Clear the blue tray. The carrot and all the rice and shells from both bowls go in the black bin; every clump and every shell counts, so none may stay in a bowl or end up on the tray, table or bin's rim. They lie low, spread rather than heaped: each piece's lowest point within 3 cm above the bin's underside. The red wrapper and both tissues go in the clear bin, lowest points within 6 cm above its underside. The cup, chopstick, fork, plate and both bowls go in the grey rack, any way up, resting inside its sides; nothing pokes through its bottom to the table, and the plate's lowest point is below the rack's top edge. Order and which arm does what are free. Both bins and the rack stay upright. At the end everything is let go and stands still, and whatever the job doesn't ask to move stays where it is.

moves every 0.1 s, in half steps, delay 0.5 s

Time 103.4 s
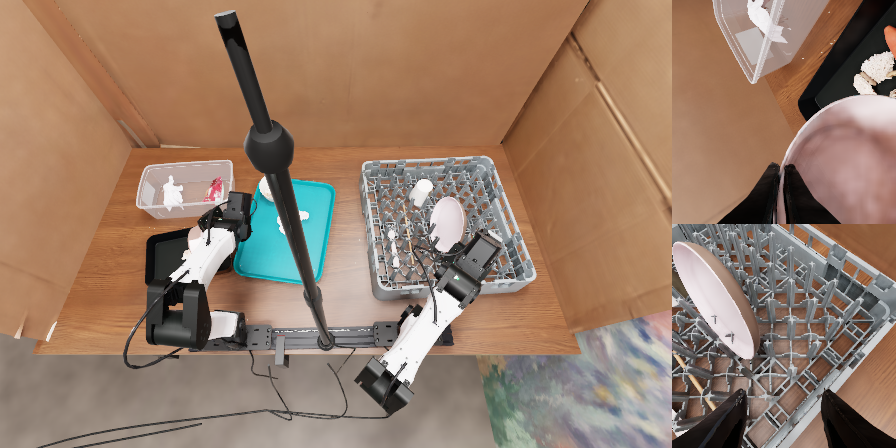C561 R595699330547570553575500434039 L407711359423553536535582454005

L671490552507506431495
L675488553504508431495
L680486555503510429495
L681486551501512431495
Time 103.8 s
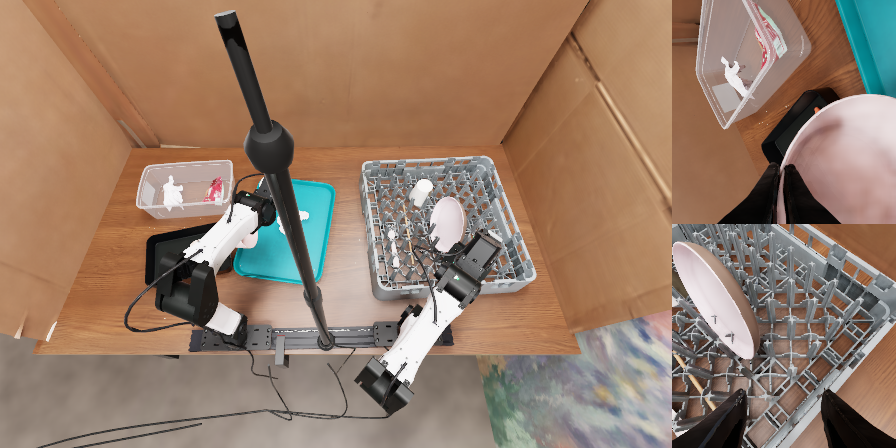C561 R595699330547570553575500434039 L433709368442570543555572457005

L681486545498514431495
L681484542497516432495
L681480542496516434495
L680480541494518435495
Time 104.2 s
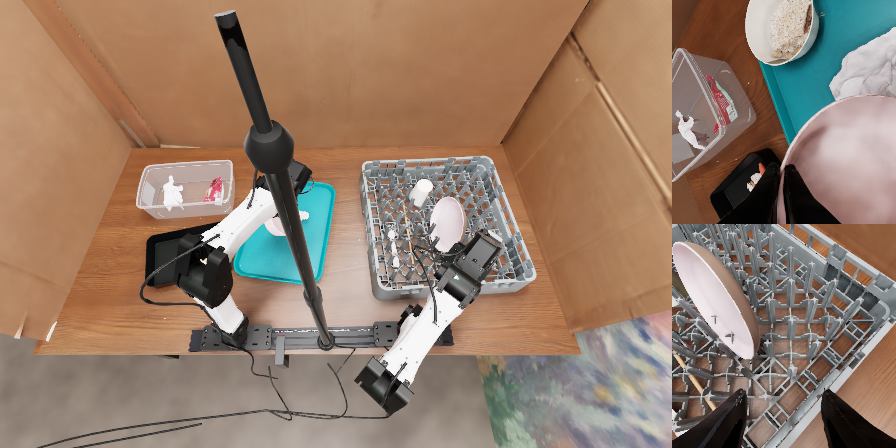C561 R595699330547570553575500434039 L459709378469582548572553455005

L681478539494518435495
L680478535494518438495
L680476532493518439495
L678474531491520441495
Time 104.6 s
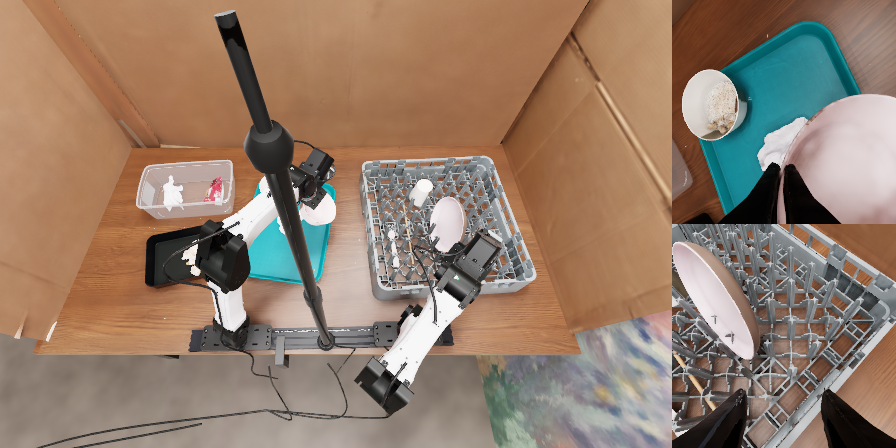C561 R595699330547570553575500434039 L490709388503587549582526448005

L675472531491520441495
L658492525491518446495
L640514515493516453495
L589534498494512469495
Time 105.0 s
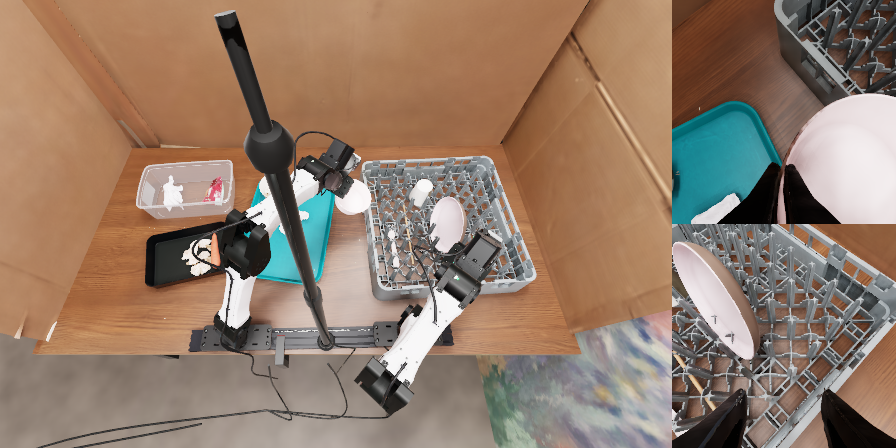C561 R595699330547570553575500434039 L513709396528583549582506443005

L545542486496506482495
L516534482494502492495
L506520480494502497495
L510498490501502496495
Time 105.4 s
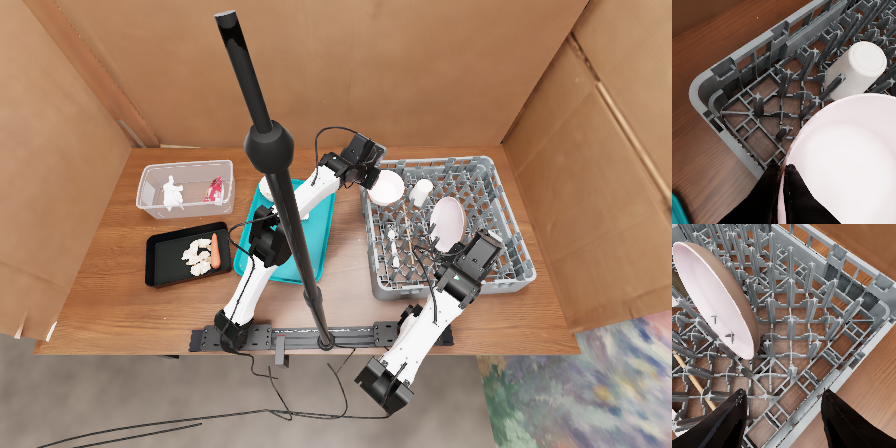C561 R595699330547570553575500434039 L539710404552572545575485436005

L508506494503504500495
L506504492
L507500490
L507500490
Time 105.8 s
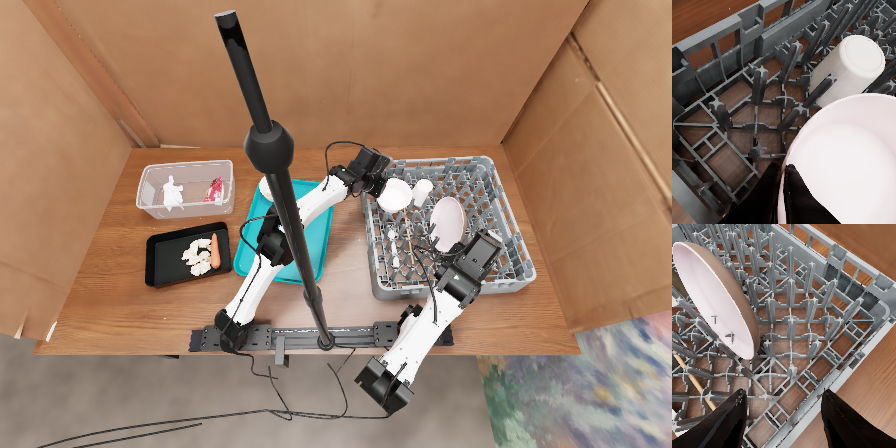C561 R595699330547570553575500434039 L545722404557570542573479435005

L507500490
L507500490500504500531
L507500490500504500531
L507500490500504500520
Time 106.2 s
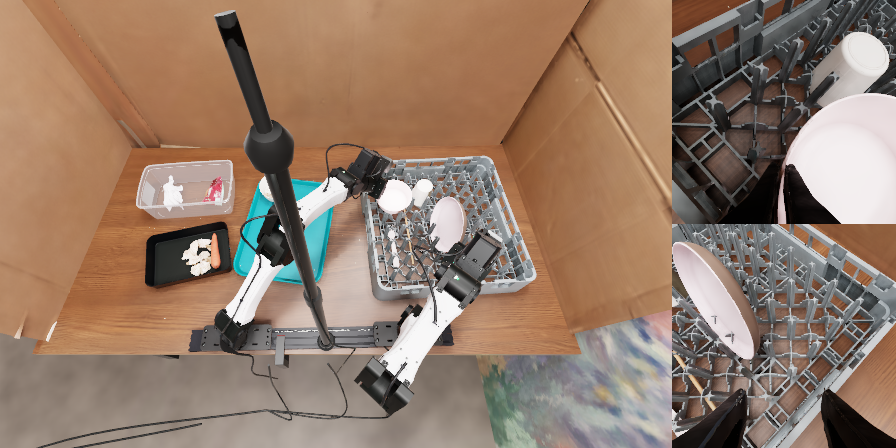C561 R595699330547570553575500434039 L546724404558570542573479435005

L504496496
L500494500
L499494501
L499494501
L499494501
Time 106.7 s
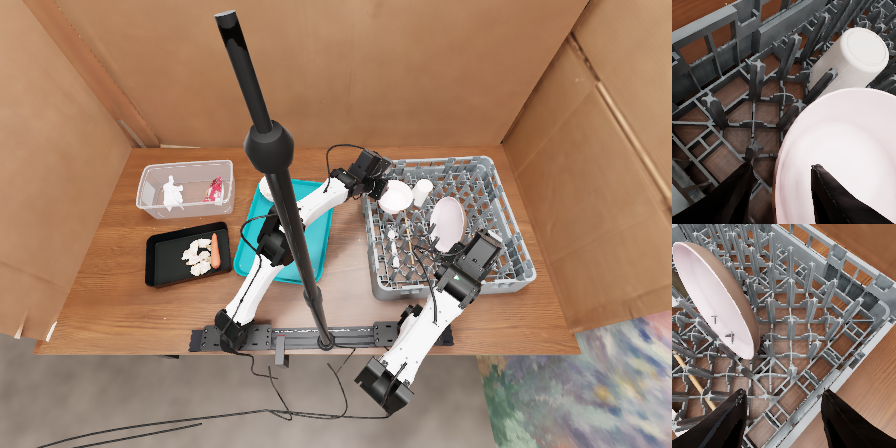C561 R595699330547570553575500434039 L547724403558570542572480434035

L499494501
L499496501
L499496501
L499496501
L500496500
L500494500
L500494500
L500494500
L500494500
L500494500
L500494500
L496470499
L490444499
L479408501
L473362510508500491500
L432372523511488489500
L388404533513476490500
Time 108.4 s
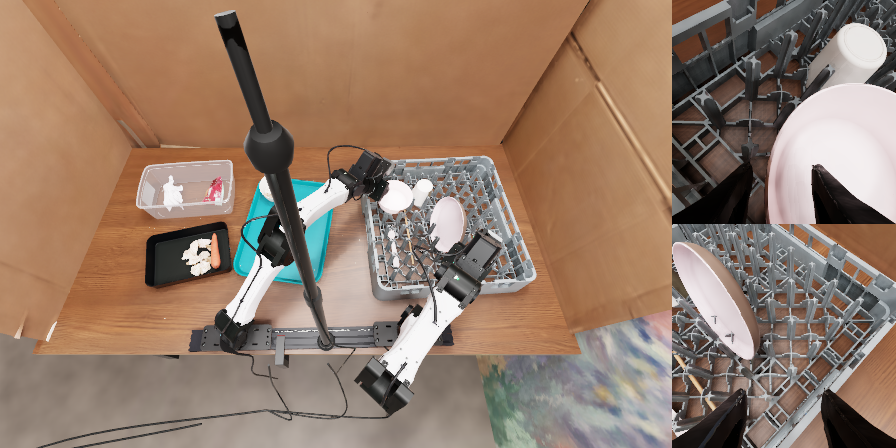C561 R595699330547570553575500434039 L547725403558570541572480434035

L349458533507466496500
L333506529500460500500
L332532522496460501500
L332532519496458501500
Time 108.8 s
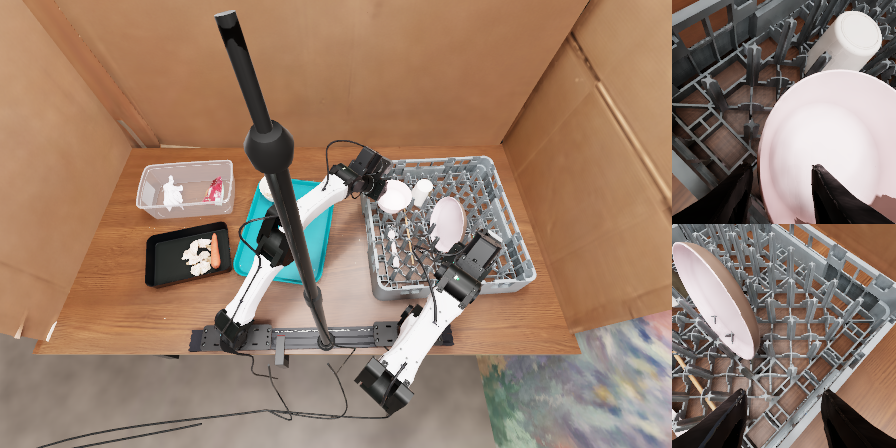C561 R595699330547570553575500434039 L543719401555574539573479434035

L333520520499458501500
L333512523501458501500
L333510523501458501500
L333516520500458500500
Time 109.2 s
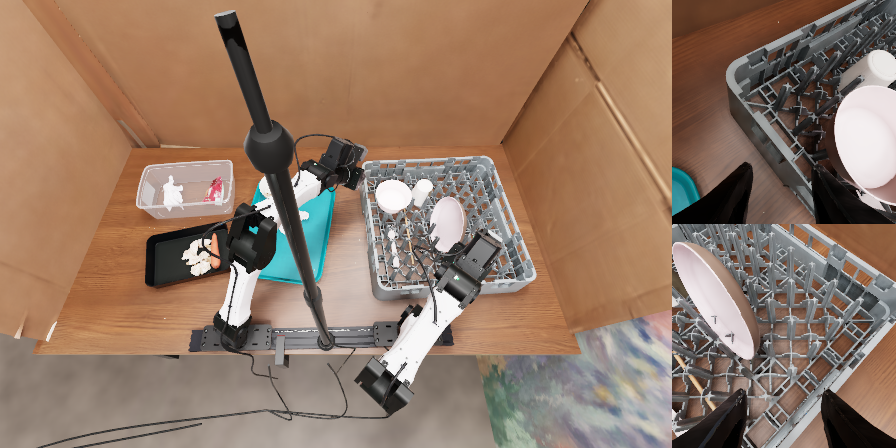C561 R595699330547570553575500434039 L521711404552569550581479445035

L339498517504456499496
L346476516508452497500
L347478517508456497500
L343492519506458497500
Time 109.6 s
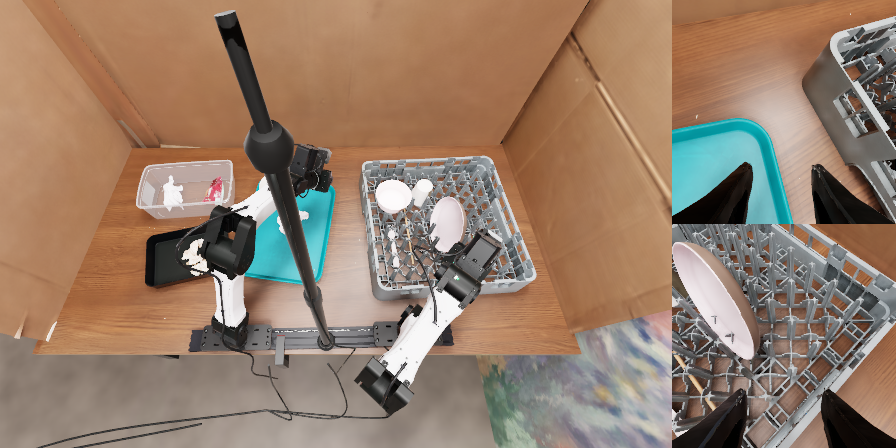C561 R595699330547570553575500434039 L491717407539570560591479465035

L340538516494462500500
L346574513487468501500
L381582517490480501500
L411596519490490501500
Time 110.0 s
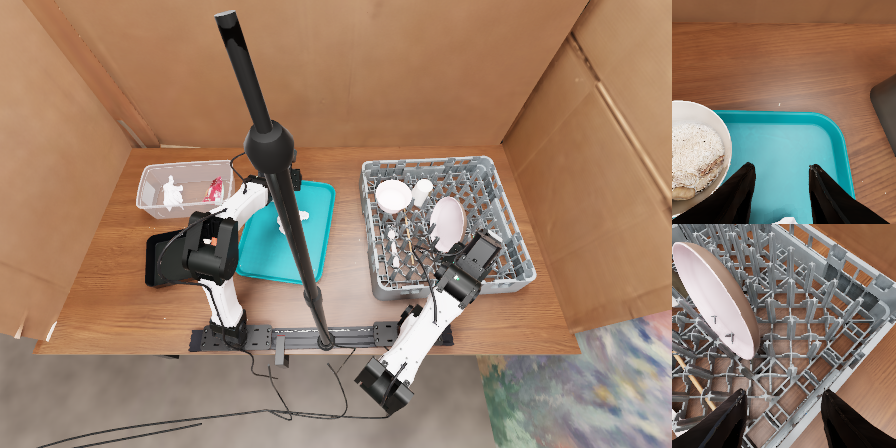C561 R595699330547570553575500434039 L469717409527568568596478483032

L451594510489498503500
L475578506487502501500
L489552503492504500500
L492536503494502500500
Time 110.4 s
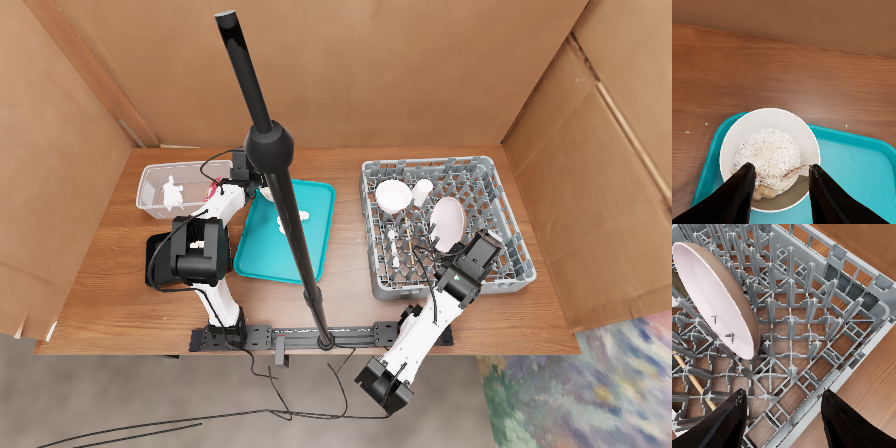C561 R595699330547570553575500434039 L444718413513566574597478503032

L490530501
L492532500493500501500
L490532499492500500500
L490532499492500500500
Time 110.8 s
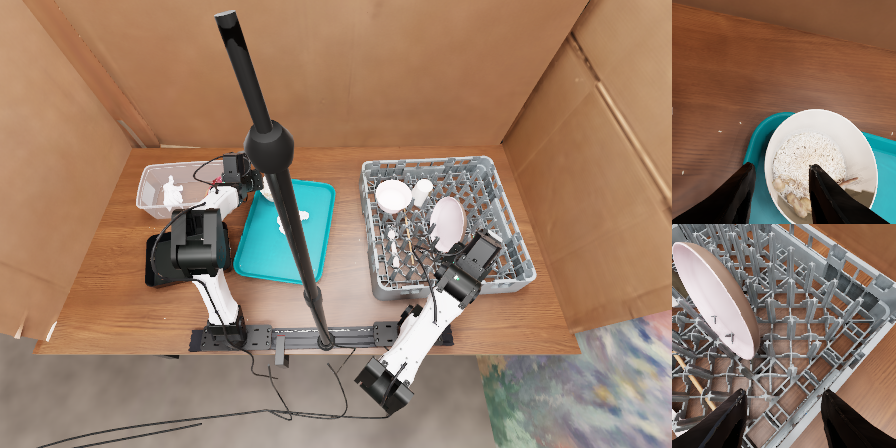C561 R595699330547570553575500434039 L436728415510568572598479506032

L492526500494500500500
L494514500
L499504501
hold
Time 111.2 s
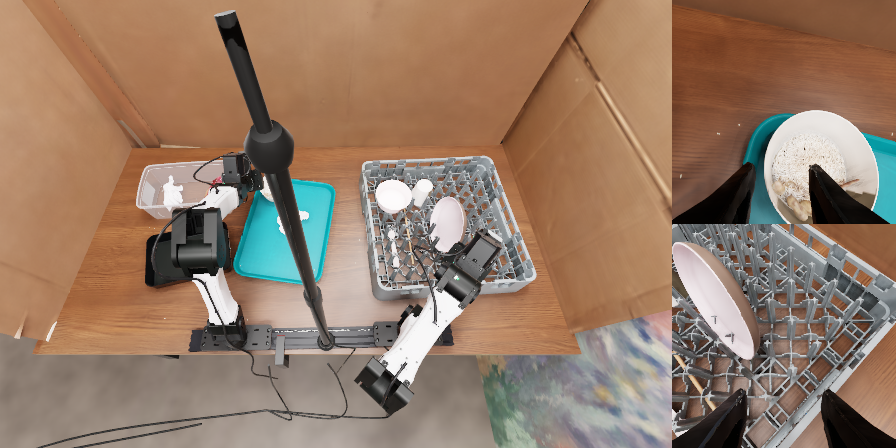C561 R595699330547570553575500434039 L436728415510568573598479506032

hold
hold
hold
hold
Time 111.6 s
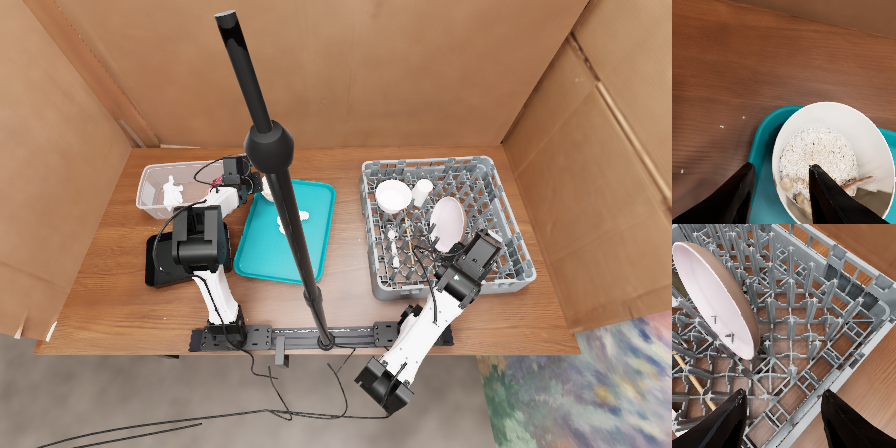C561 R595699330547570553575500434039 L435732415510570571598479507032

L506520508500498500500
L513544516499496501500
L511562528501496501500
L510564538
L509550531
L510530524
L507504516504498501500
L506492511
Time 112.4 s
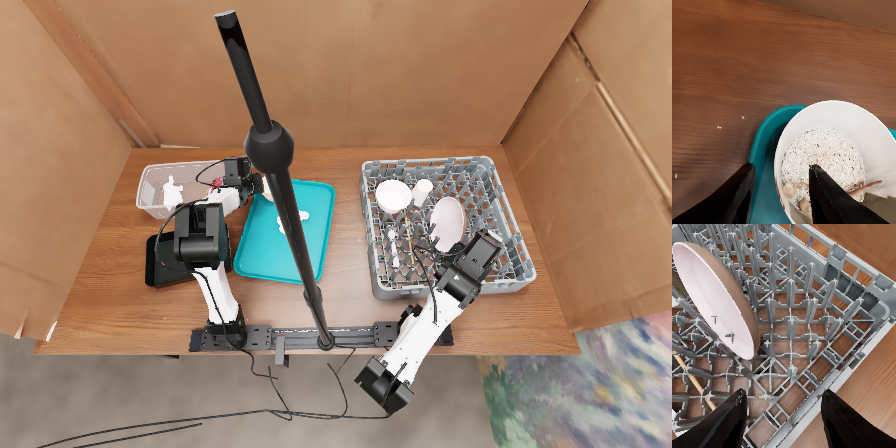C561 R595699330547570553575500434039 L435738417510570571598479507032

L506488508
L506488508
L509488508
L509490508
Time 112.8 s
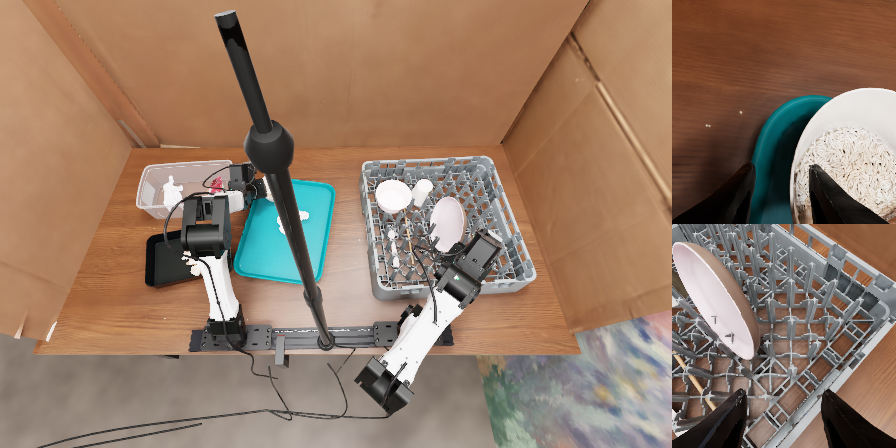C561 R595699330547570553575500434039 L434748419510571569597479507032

L509490508
L509488508
L506490506504498501468
L506492506504498501468
L503494503501498501491
L499496501500498500495
L499496501500500500495
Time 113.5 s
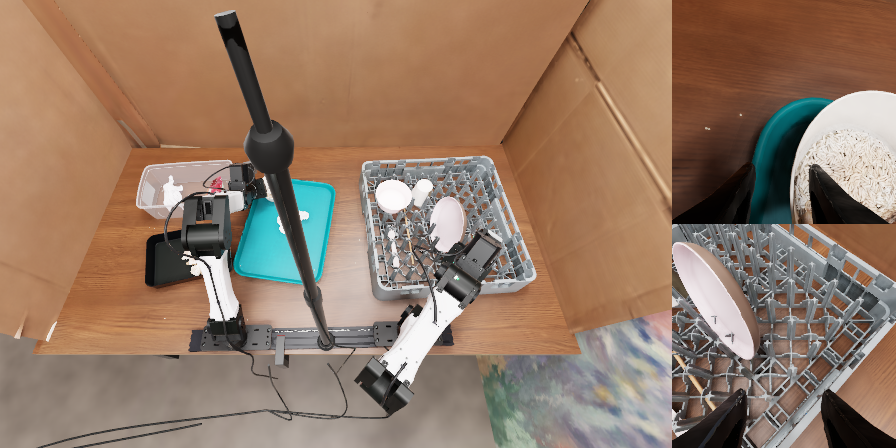C561 R595699330547570553575500434039 L434747420510571570598479507032

L499496501500500500495
L500462500503500500495
L500426500
L487406499
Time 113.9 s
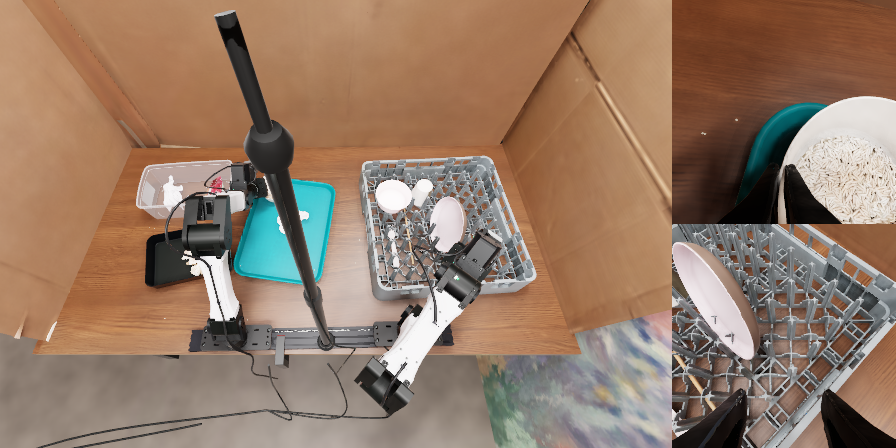C561 R595699330547570553575500434039 L435747420510570571598479507006

L477388506508500500495
L482394518514502500495
L483410523514502500495
L484436516511502500495
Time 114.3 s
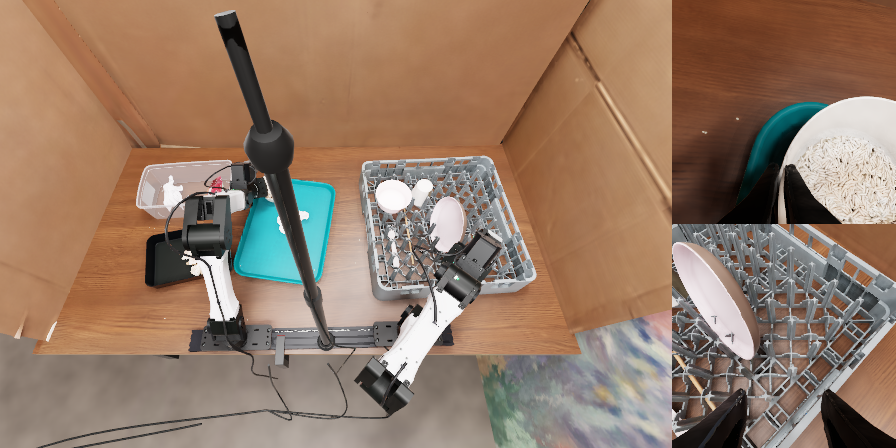C561 R595699330547570553575500434039 L435747420509571569598480508006

L486452509511502500495
L487456507511502500495
L487456507511502500495
L487456507511502500495
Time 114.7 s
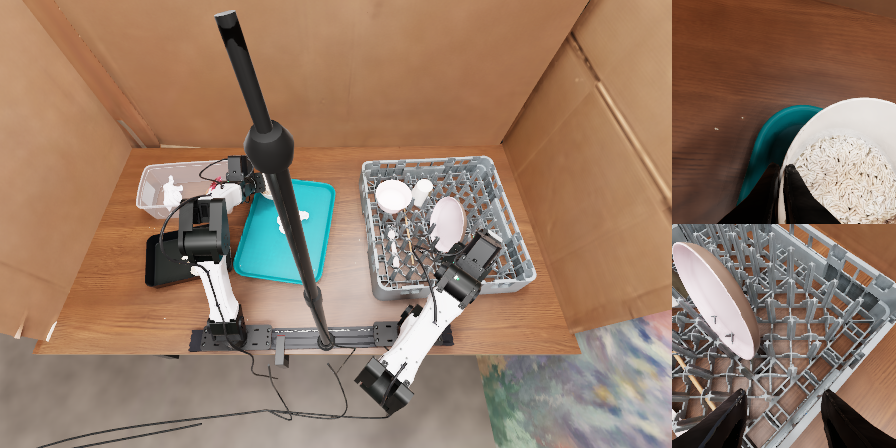C561 R595699330547570553575500434039 L434738419509573568598480509005

L487456507511502500495
L492460506510502499495
L499472504507502499495
L504488501
L506500500
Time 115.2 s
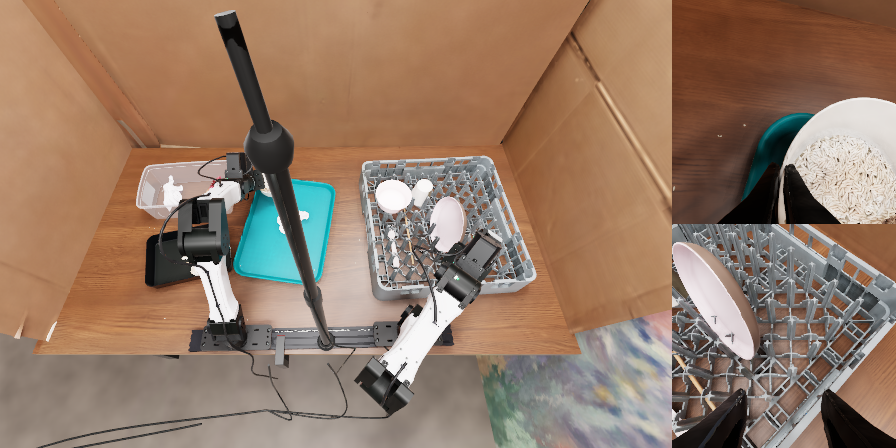C561 R595699330547570554575500434039 L434736420508573568598480509005

L503502500
hold
hold
hold
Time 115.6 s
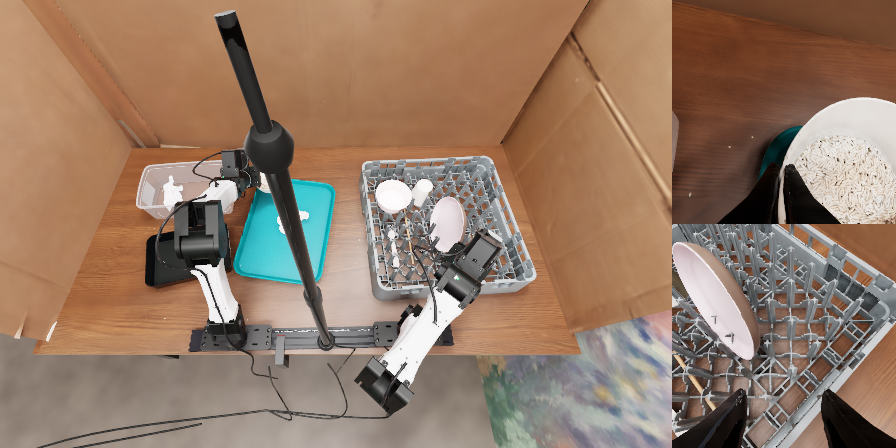C561 R595699330547570554575500434039 L432731421508570571598480508005

hold
L486502483496500504495
L473500465492500509495
L442474442489498517495
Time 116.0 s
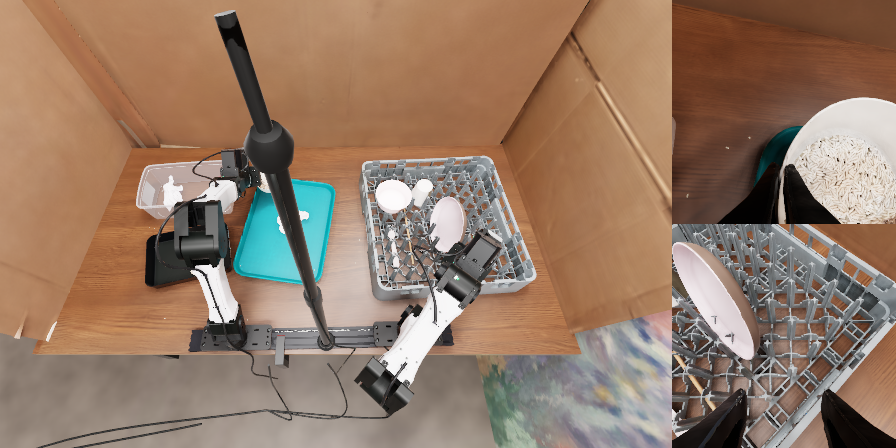C561 R595699330547570554575500434039 L432731421509570571598480507005

L415452424487498524495
L394420420490498533495
L382402420492500537495
L381408415492502540495
L380410417490504541495
L378434407486506542495
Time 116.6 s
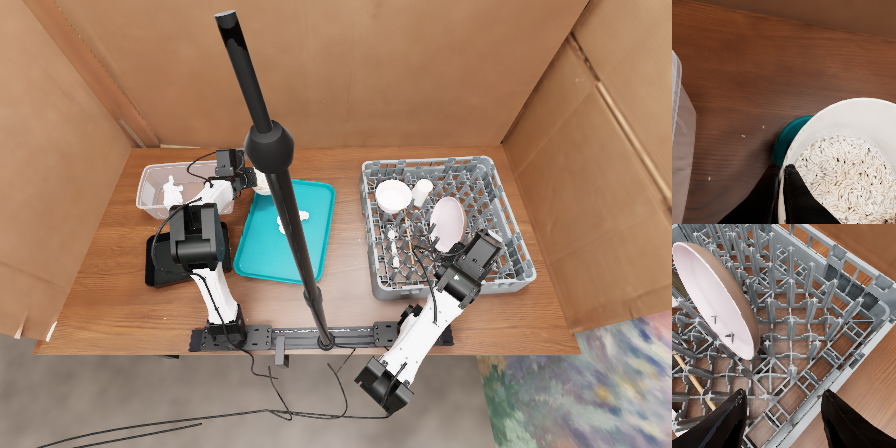C561 R595699330547570554575500434039 L428727416507573568598484508005

L375456398483508542495
L371490394482510544495
L371514391479510544495
L380550389476512541495
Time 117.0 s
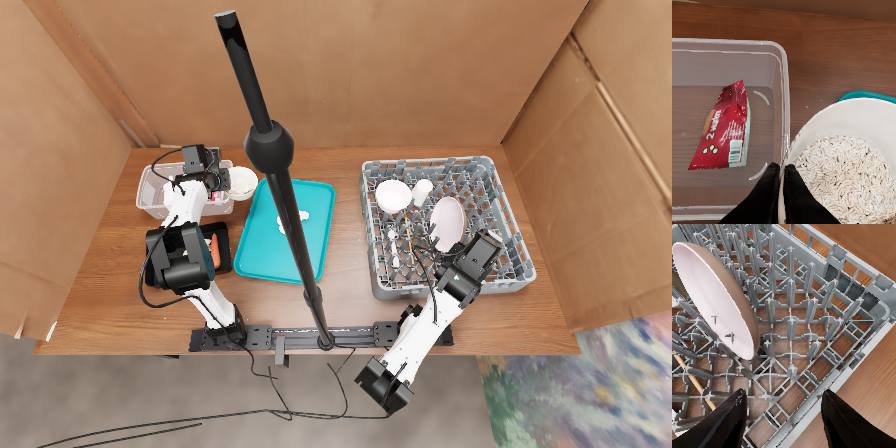C561 R595699330547570554575500434039 L409712401495577564600498509005

L388574391475514537495
L395590393475516534495
L401596393475516531495
L416590400468512541495
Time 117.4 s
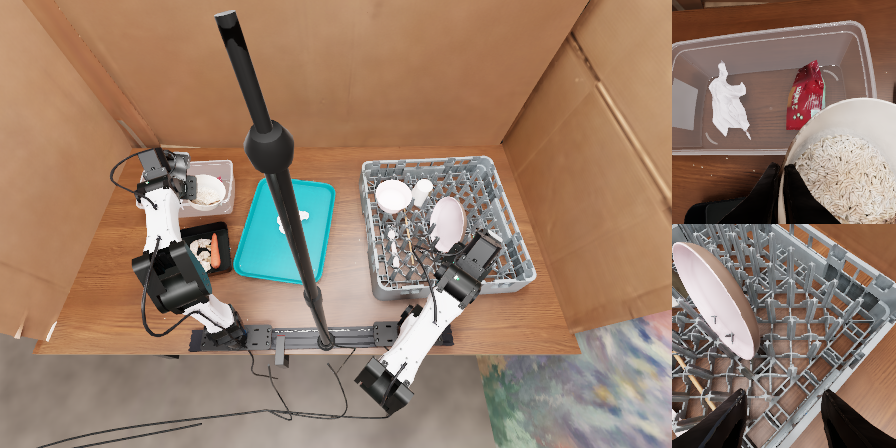C561 R595699330547570554575500434039 L388702385480577561598519509005

L431582405461508554495
L476566442456508561495
L508550466453506564495
L524538479456500564495
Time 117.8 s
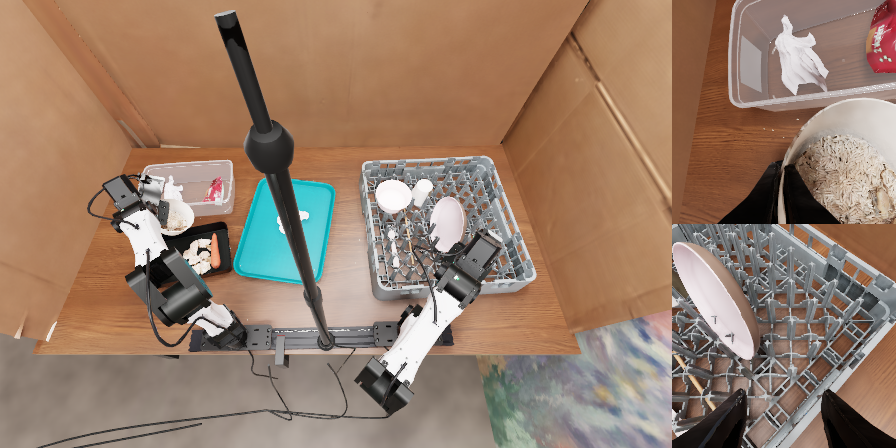C561 R595699330547570554575500434039 L363710366463575555591542505005

L525532480459496561495
L518550467455490554495
L514566460452486548495
L515564462453486544495
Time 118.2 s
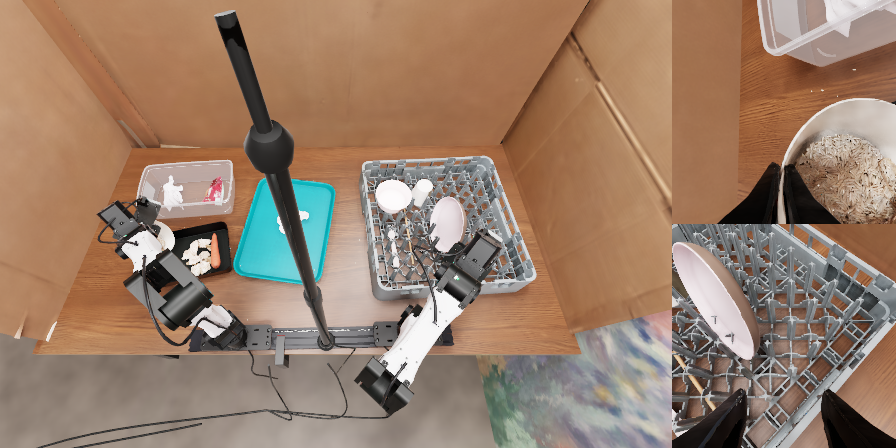C561 R595699330547570554575500434039 L355717358442565549572569495005

L515568462453486538495
L515558462456486535495
L515550465460488534495
L517550466460488531495
